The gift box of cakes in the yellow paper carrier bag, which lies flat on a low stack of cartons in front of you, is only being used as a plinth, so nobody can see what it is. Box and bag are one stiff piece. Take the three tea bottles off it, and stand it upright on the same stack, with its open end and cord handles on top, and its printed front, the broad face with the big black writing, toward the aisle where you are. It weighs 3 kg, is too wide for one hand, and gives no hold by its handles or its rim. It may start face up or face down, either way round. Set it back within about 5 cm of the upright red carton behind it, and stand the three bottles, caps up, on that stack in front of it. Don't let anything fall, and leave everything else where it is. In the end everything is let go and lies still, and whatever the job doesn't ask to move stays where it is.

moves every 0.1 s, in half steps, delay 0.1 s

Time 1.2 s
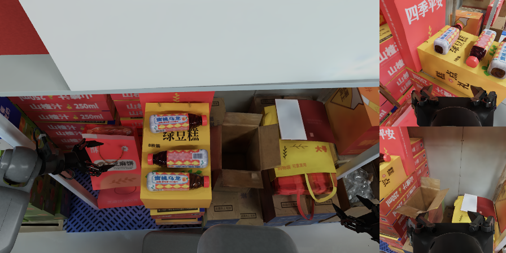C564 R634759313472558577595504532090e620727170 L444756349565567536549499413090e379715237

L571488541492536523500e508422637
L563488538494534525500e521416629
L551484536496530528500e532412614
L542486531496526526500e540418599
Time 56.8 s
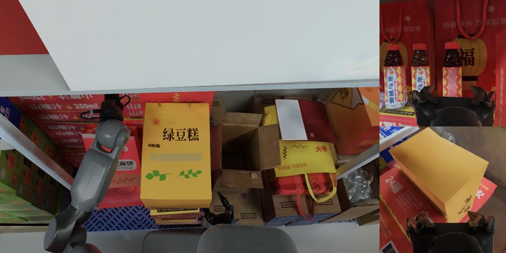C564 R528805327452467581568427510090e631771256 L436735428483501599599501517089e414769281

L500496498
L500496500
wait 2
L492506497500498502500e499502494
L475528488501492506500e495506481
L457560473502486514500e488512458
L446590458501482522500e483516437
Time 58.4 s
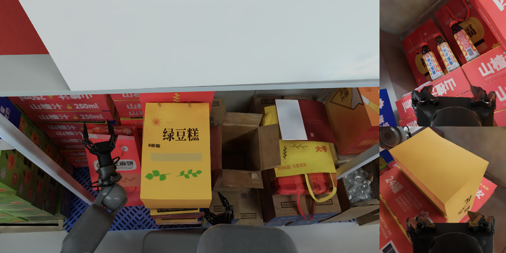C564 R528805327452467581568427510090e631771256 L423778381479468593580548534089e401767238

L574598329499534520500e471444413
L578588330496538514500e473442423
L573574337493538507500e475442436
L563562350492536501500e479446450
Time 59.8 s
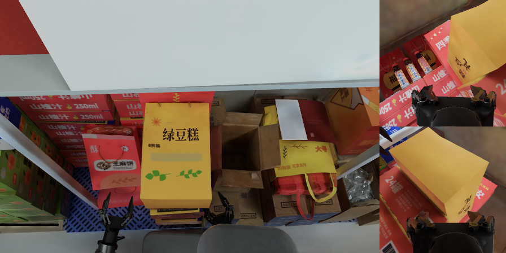C564 R528805327452467582568427510090e631771256 L447800326523471593582557497089e394750216

L628536497518510531500e555580500
L613530501515510524500e548568505
L552514504506504511500e523532506
L510504503
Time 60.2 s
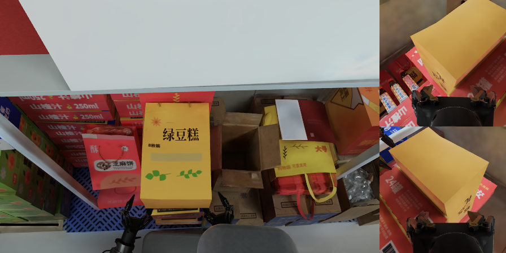C564 R528805327452467582568427510090e631771256 L468805326535468588570571499089e401760216

hold
hold
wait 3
R492492501500500500480 L510492503500500500481
R484484502500500500480 L518484505500500500481
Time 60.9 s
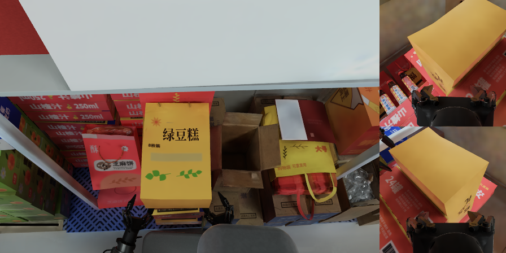C564 R528805327452467582568427511088e631771255 L468805326535468588570571499086e401761216

R488484502500500502485 L516484502500500498486
R487484504502500502486e497506477 L514486500500500498487
R485484504502500500489e498508473 L516486500498500500490
R488482500500500502491 L516484500498500500492
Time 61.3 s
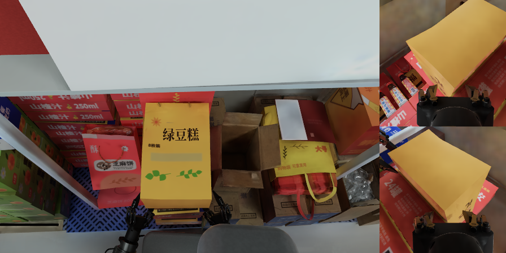C564 R525802328452467581567427510066e631771254 L471802327534467588570571499065e402761216

R488482498 L514484498
R488478498500500500495 L510484498500502500495
R486472496e501502482 L513478496
R487466490504498503495e501502478 L516472490502502498495
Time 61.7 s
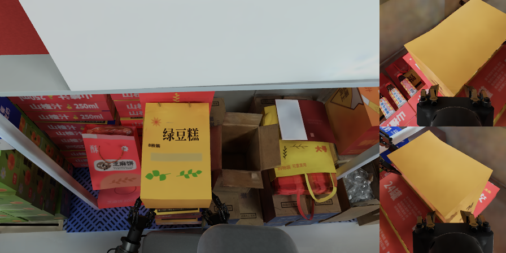C564 R523801328452469582567426511059e631771252 L472801327534469589570572498061e401760215

R486462484507496505506 L518468485502502498505
R486464474507492505500 L520470475
R487470468506490503500 L519476468
R487474466506490503500 L521480469503504496500
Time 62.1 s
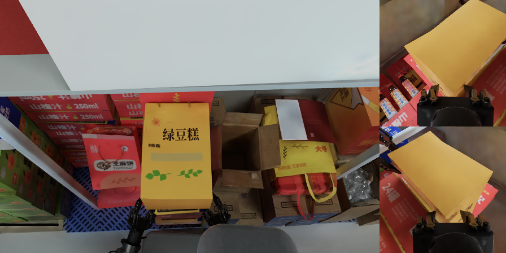C564 R524798325451468581566426511059e633770249 L473798324533469589569572499060e400758213

R487478464505490505500 L521484467
R488478462505490505500e506496477 L521484465
R488480460504490503500e508496473 L521486465e508494473
R489482462502492502500 L521488465500502498500e513494470
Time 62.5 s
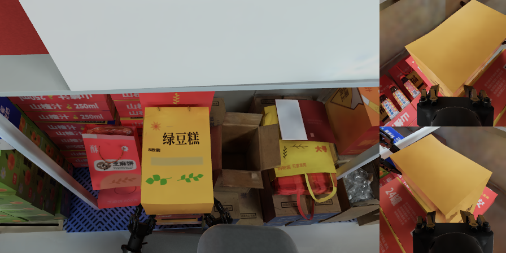C564 R525797321448467579566425512059e634768247 L474798319533469589569572499059e400757211

R490482460504492503500 L521488465
R486482470503492505500 L518486474
R486482470503492505500 L518488474500502498500
R487482466504492503500 L521488471500500498500
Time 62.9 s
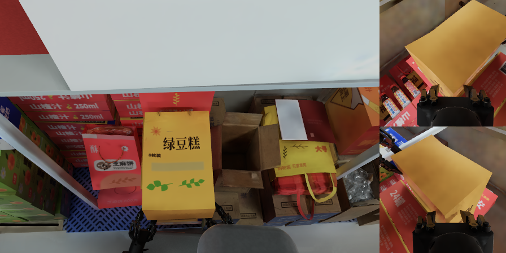C564 R526798317446468578565425514058e636767244 L474798314532470590569572500059e402756207

R487484468504492503500e503498480 L520488475e514498474
R489488476503492505508e499502478 L515494482501502496509e515502478
R491494480503494505500 L512498486
R496504485502496502514 L508506489502504498514
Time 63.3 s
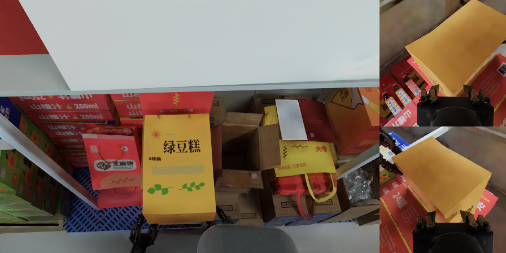C564 R526798314444468577564425515059e637766242 L475799311530471591570572500059e404755204

R499510492 L501512494
R505512497503496505496 L492512499502502498496
R510516501502498502491 L486516502500500498491e514506488
R512518504500500498492e496504485 L486516500500500500493e515504484
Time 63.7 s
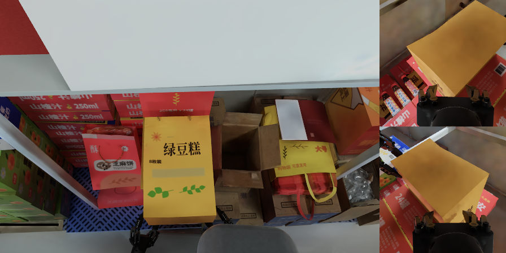C564 R527800312443466575565426516065e636767241 L475801310531469590570571500065e405757204

R512514502e497504481 L484516498
R516516500 L484518498
R514516500 L484516498
R514514502 L486514500
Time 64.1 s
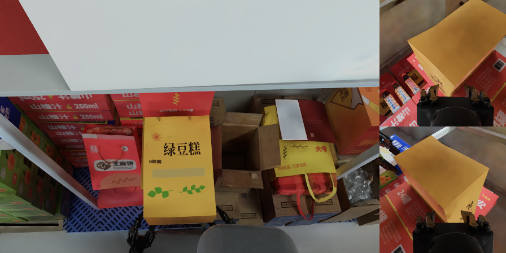C564 R530804313443467575565425516061e636767239 L472804309531469590570571500061e407757202

R512512502 L488510502e512502486
R508508501e495506481 L490508502e515502482
R506506501502500502460e493506479 L490510499498498500460
R510510501500502502460 L490510497498500500460
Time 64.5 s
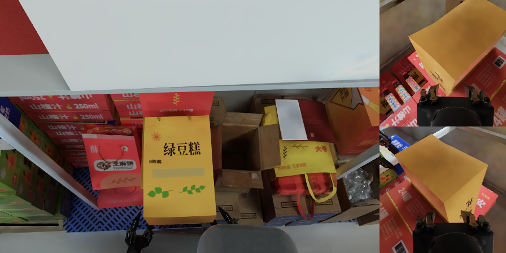C564 R532805313443466575565425516051e636768238 L470806310531469590570571500051e408758201

R508510499500500500460 L490510497498500500460
R508508501500500500467 L490510499500500502468
R508508501500500500479 L490508501500500502480e512502488
R508506501500500500492e497504481 L492506501500500500493e514502486
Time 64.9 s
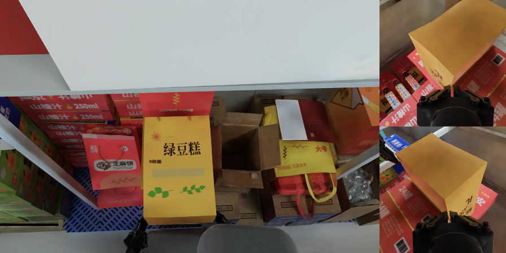C564 R533807313443466575565426516004e635768236 L469807310531470590570571500004e408758200

R508506501e495504479 L490508499
R508508501 L492508497
R506510501 L492506499
R506508501 L492506499
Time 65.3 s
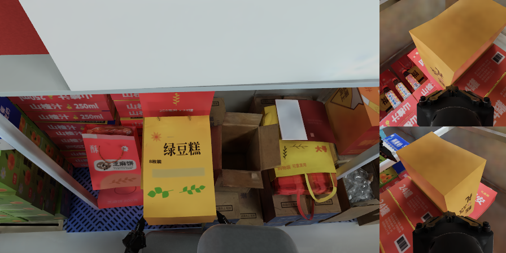C564 R534808313443467575565426516000e635768234 L467809309531470590570571500000e410759199

R508506501 L492506501e509504491
R508506501e494504483 L492506501e511504492
R506506501e493506479 L492508499
R506508501 L492508497
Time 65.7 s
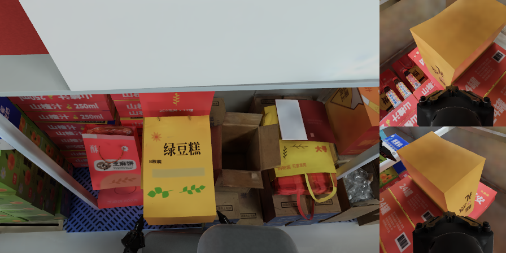C564 R536809313443466575565426516000e634768233 L466810310531469590570571500000e411759198

R502506498 L494504499
hold
hold
hold
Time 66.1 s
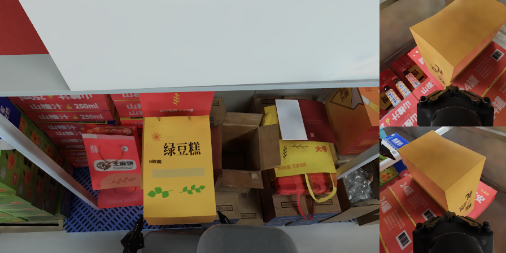C564 R536810313443467575565426516000e635768232 L466811309531470590570571500000e411759198

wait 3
R500484516509494493500e510490512
R501444551528476474500e538460542
R511404589553458445500e572418573
R534384608570452422500e589378582
R559396608574458408500e583358567
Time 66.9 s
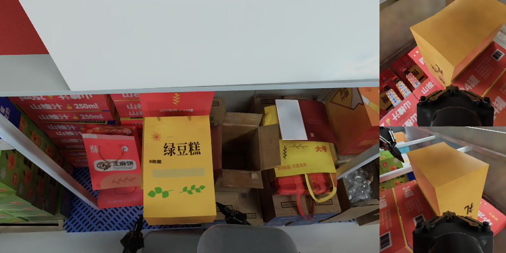C564 R535797324416472546533406504000e643756240 L465810310531470590570571500000e411759198

R571418595564472412500e567366540
R561444568543486440500e540404518
R530470529520496473500e518454505
R507492507505498493500
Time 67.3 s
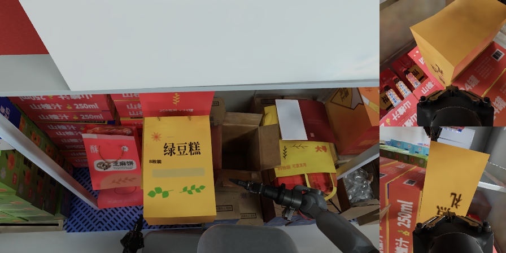C564 R546786338405500530492403476000e653739247 L465810310531470590570571500000e411759198

R500498498
hold
hold
hold
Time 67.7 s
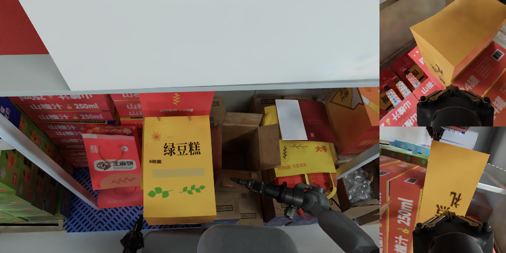C564 R545786337404500529492403476000e652739249 L465810310531470590570571500000e411759198

R497504522507500497500e495514509
R489510573520498489500e476548539
R473512640535496481500e451582582
R456494698546498477500e425592622
R439472717546498475500e409578646
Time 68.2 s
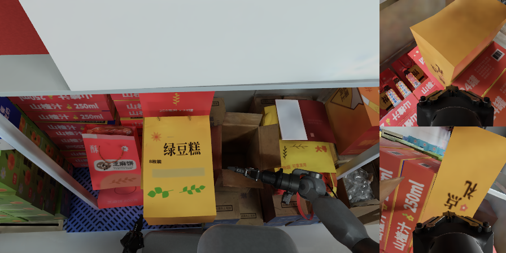C564 R543790354404508527482410460000e647747258 L465810310531470590570571500000e411759198

R433454694537498479500e408548640
R446454633524500487500e433522599
R471472560510500498500e467508546
R492490515
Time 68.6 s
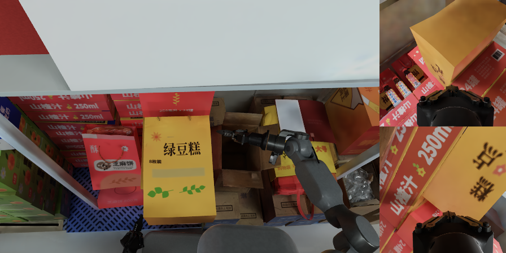C564 R533784386405514529471425441000e633756279 L465810310531470590570571500000e411759198

hold
hold
hold
L502496500503504507500e495500505
L501488504515512520500e478496523
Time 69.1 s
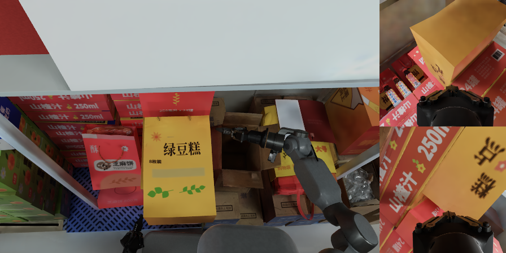C564 R533784387405514529471424441000e632756281 L466810309532470590570572500000e410759199

L497480508529524539500e457492546
L492480511539534552500e442486566
L487482506544538559500e436476573
L480490501544540559500e438470574
